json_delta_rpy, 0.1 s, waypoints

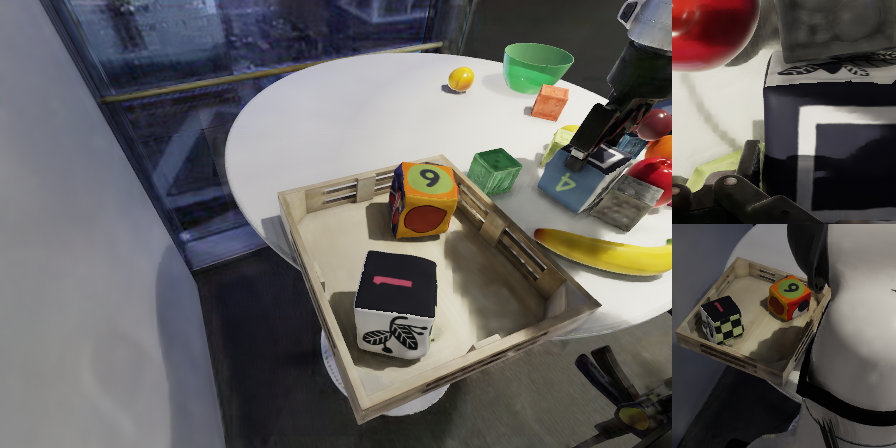R 499 2 63, 0 0 -100, -15 99 0, 88. Camera 274 531 358, 63 -28 -73, -40 -92 1

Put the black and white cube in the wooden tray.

{"arm": {"position": {"x": -4.7, "y": -0.1, "z": -2.7}, "rotation": {"roll": -0.1, "pitch": -0.3, "yaw": -0.5}, "grip": 0.55}}
